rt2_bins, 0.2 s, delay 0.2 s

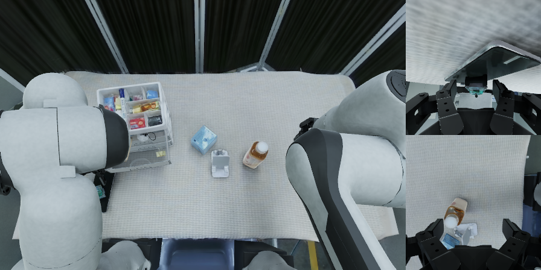R 332 -253 319, 1 1 -100, -100 2 -1, 85. L 252 402 35, -72 -40 -57, 50 -87 -2, 53. Camera 165 -6 872, 35 2 -94, 7 -100 1

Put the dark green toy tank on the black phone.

0 128 128 128 128 128 128 0 131 130 150 128 128 128 96
